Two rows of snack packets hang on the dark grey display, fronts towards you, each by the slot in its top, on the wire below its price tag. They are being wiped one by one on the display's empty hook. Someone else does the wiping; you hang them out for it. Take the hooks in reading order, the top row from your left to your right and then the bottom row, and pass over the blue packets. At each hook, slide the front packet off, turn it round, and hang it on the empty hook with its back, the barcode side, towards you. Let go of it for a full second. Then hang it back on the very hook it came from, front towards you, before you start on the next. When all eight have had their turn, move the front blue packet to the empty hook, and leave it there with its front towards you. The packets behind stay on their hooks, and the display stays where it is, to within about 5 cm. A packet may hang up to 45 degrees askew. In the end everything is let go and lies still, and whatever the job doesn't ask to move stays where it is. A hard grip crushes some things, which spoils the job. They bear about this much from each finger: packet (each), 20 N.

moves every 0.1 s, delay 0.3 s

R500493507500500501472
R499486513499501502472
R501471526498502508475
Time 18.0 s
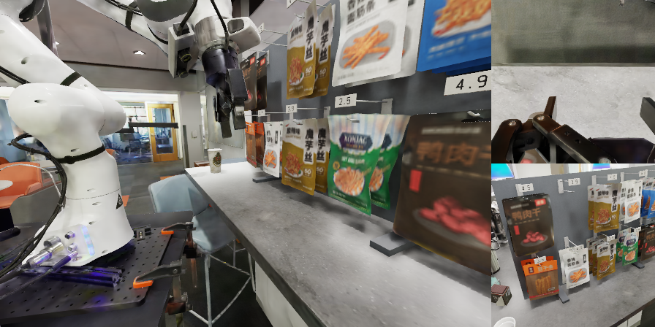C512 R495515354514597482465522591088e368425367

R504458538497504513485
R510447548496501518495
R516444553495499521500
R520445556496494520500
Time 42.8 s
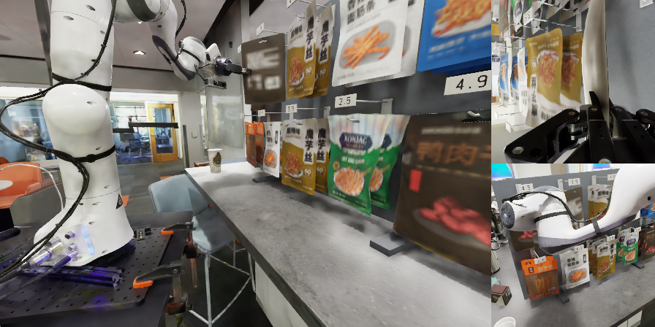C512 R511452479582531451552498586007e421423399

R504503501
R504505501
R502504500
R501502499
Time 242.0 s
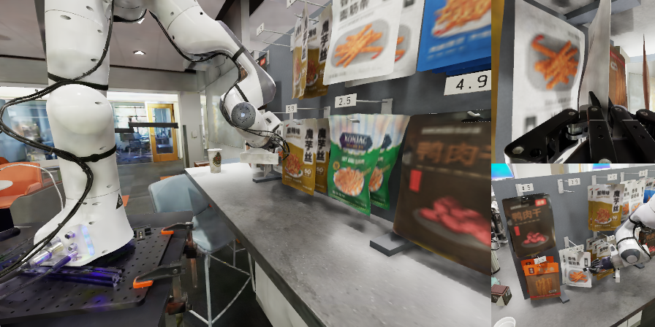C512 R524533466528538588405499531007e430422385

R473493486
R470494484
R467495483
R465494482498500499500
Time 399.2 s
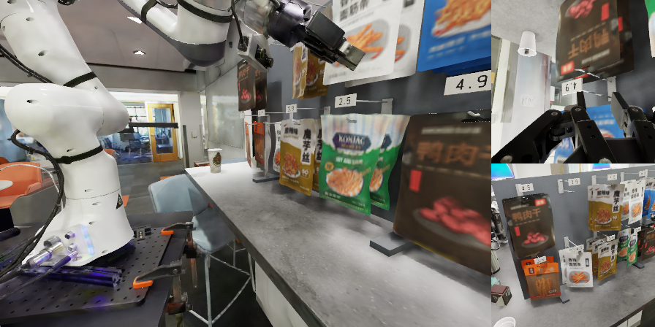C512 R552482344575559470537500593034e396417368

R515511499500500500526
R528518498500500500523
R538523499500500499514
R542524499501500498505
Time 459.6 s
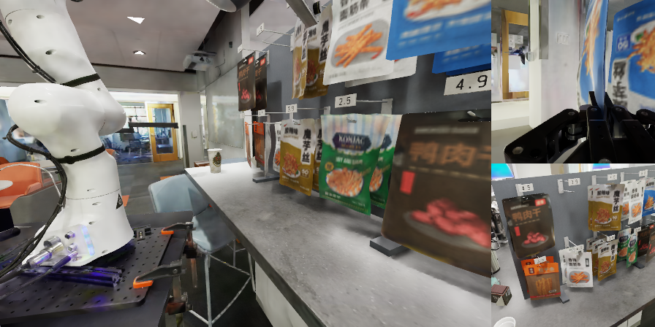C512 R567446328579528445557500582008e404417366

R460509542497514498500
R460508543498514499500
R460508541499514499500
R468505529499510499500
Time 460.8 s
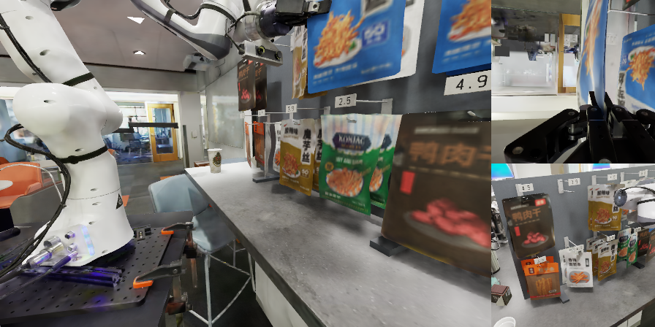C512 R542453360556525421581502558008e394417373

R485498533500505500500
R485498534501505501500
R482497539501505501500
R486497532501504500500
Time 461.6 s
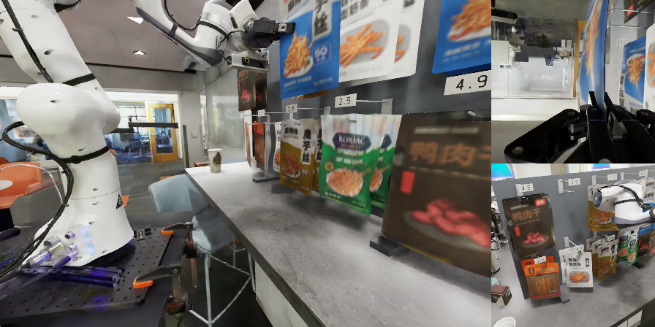C512 R531453379548528417586502550008e396417376

R486495534
R486494536501500500500
R484494541501499500500
R487495533
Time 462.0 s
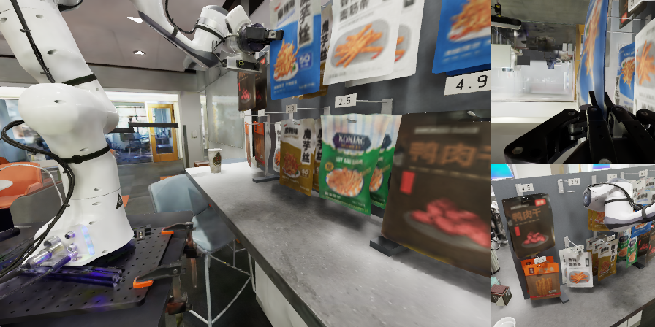C512 R527452390547530417587502550008e398417378

R487495534501499500500
R486495536501498501500
R485494542501497501500
R488495534
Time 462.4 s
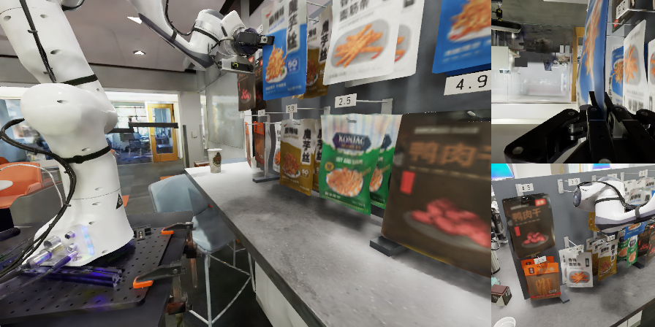C512 R522451402549531418585502552008e400417379

R487494535501497500500
R487494537501496500500
R485494542501495500500
R488495534500496500500
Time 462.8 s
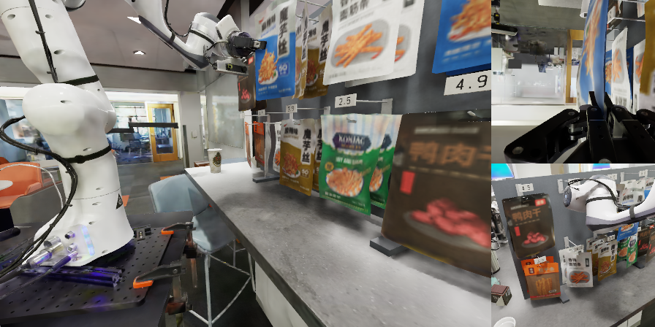C512 R518450411551532421584502555008e401417381

R488495535500495500500
R488495537500494500500
R486494543500493500500
R488494534500495500500
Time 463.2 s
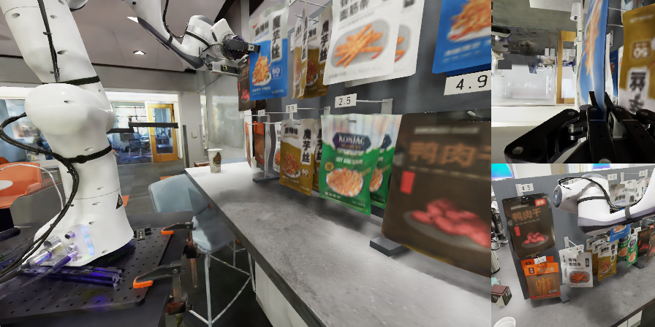C512 R515449422556533424580502560008e402417382

R489493535499494499500
R490493537499493499500
R489492543499491498500
R492492535498493498500
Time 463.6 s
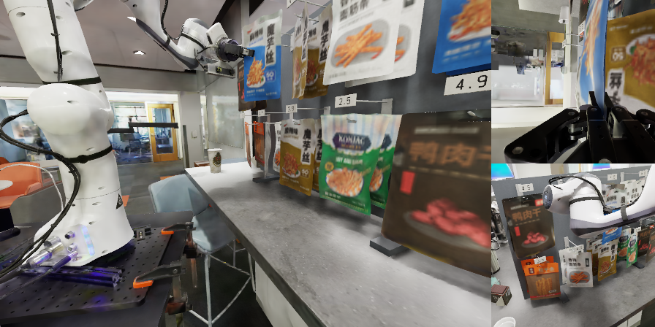C512 R511448433561534428576502565008e404418384

R492491536498492498500
R493491539497491497500
R492490545497490497500
R493491536497492497500
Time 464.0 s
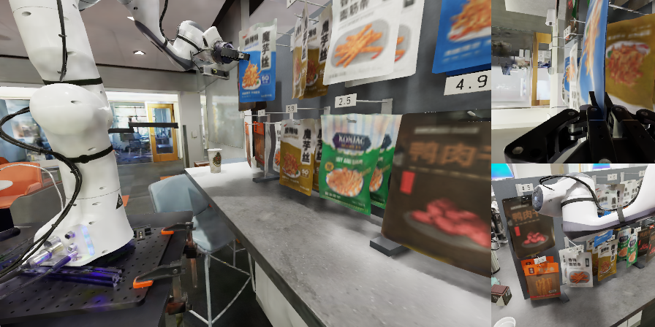C512 R507448444567535434570502571008e405418386

R494492538497491497500
R495492540497490497500
R496491543497489497500
R497492536497491497500
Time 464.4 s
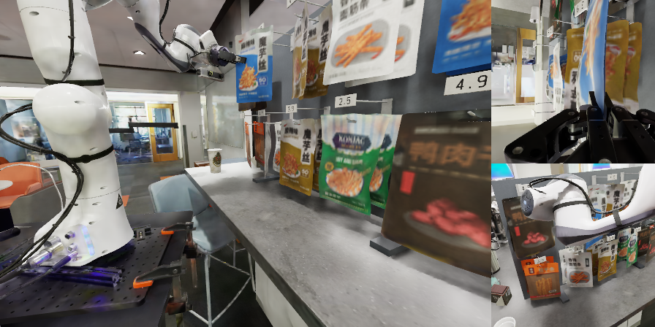C512 R504447456573533440563501578008e408418388

R504492531498492498500
R510493526498494498500
R513493524498495498500
R512493520498495498500
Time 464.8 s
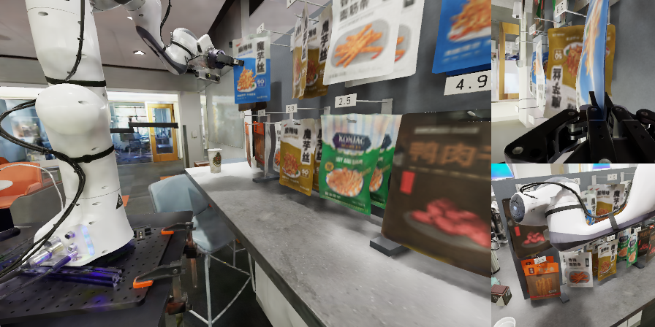C512 R502446466579530447556501583008e410419391

R512494517498496499500
R511493514498497499500
R511492512498497499500
R511492511498498499500
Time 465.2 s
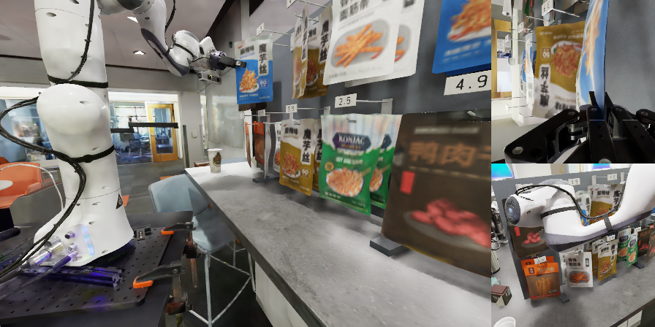C512 R505447472581529449553501585008e414420393

R511492510498498499500
R511492509
R510492508
R507492506
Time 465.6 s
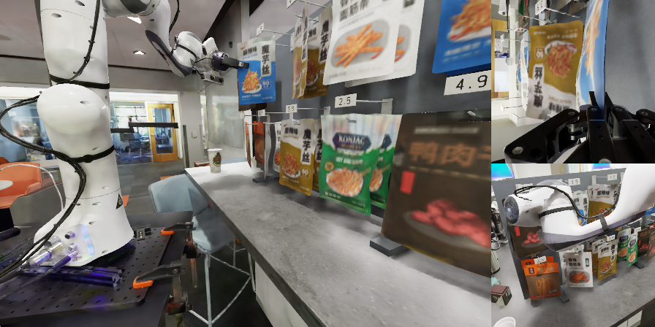C512 R508447474581529450552501585008e417421395

R505491505
R503491503
R502491503498499499500
R501491502498499499500
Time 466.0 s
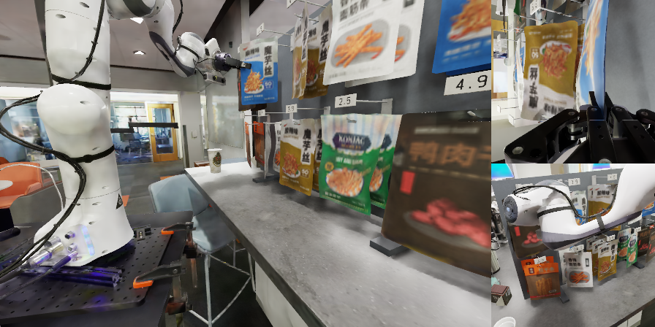C512 R510447475581530450552501585008e419422396

R501491502498499499500
R500492502
R500495501
R499498501
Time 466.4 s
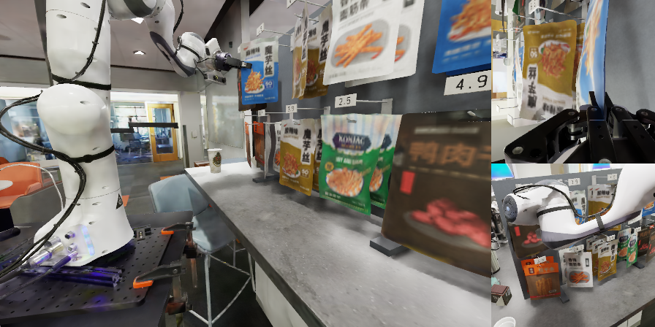C512 R511446475582529450552501586008e419422396

hold
hold
hold
hold
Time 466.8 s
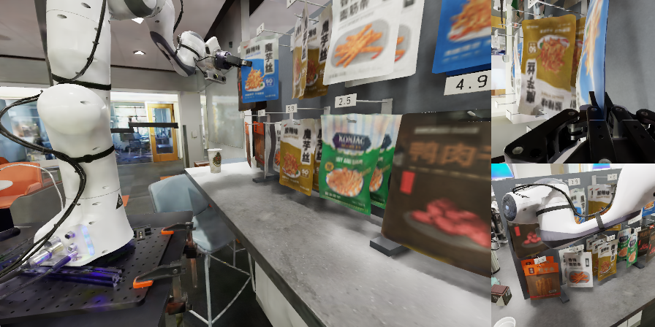C512 R510444476582528450551502586008e419422396

hold
R504500501
R507500502
R510501504
R513501505
R514502505
R514502505
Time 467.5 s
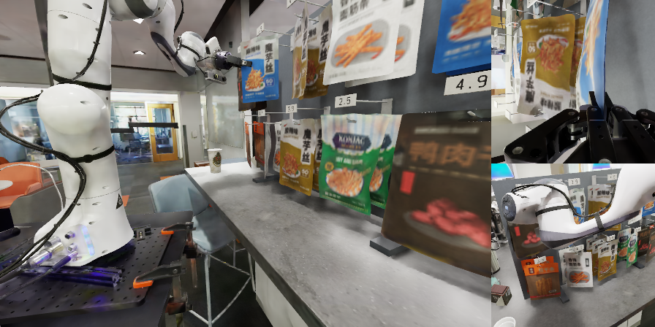C512 R511444476582528450551502586008e420423397

R511501503
R510501503
R509502503
R508502503
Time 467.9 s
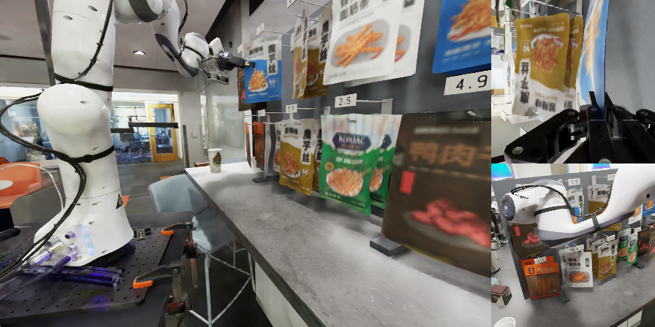C512 R514445478582528450551502586008e422423399

R508504502
R508505502
R506504502
R504503502
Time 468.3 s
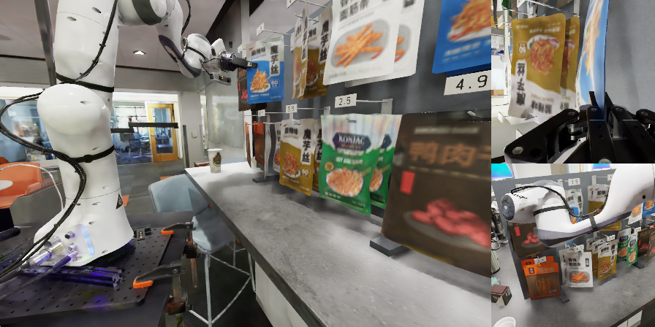C512 R517446479582528450551502586008e424424400

R503501501
hold
hold
hold
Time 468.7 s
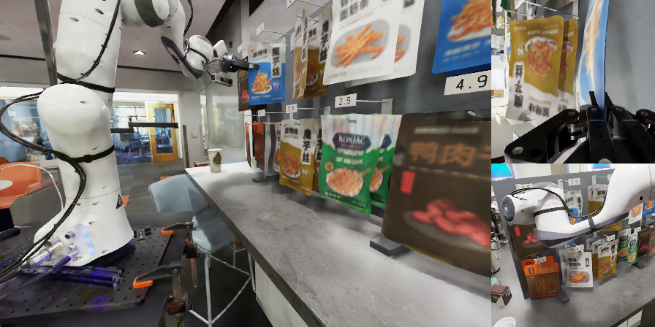C512 R518447479582528450552502586008e425425400

R501499501500499499526
R500500501500499499526
R500500501500499499524
R500500500500499500514
R500500500500499500505
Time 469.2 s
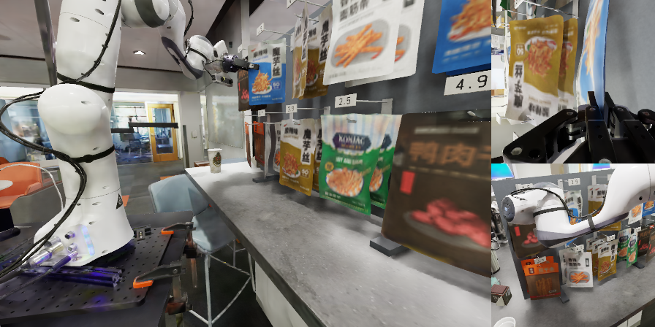C512 R519447479582528450552502586020e426425401

hold
hold
hold
hold
